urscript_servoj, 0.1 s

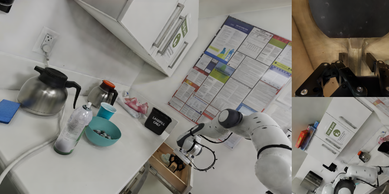R joints -35 62 -7 -92 13 153 24, 483 -439 -151, 0 0 -100, 97 26 0, 51. Camera 68 667 380, 70 -70 -14, -53 -65 54
servoj([-0.6174, 1.0773, -0.1260, -1.5999, 0.2214, 2.6634, 0.4156])
rq_move(106)

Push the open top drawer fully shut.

servoj([-0.6030, 0.9678, -0.1410, -1.6784, 0.2179, 2.6293, 0.4264])
rq_move(108)
